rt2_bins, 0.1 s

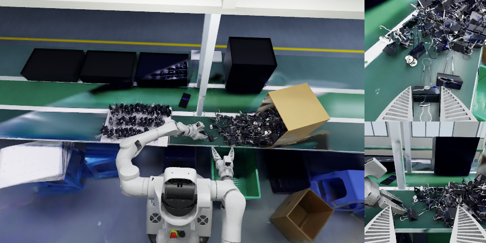R 332 -266 169, 93 -1 -38, -1 -100 2, 119. L 499 -165 26, 29 -58 -76, -89 -45 1, 51. Camera -164 -5 1422, 48 1 -88, 4 -100 1

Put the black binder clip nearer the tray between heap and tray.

0 128 128 128 128 128 128 2 128 128 128 128 128 127 233
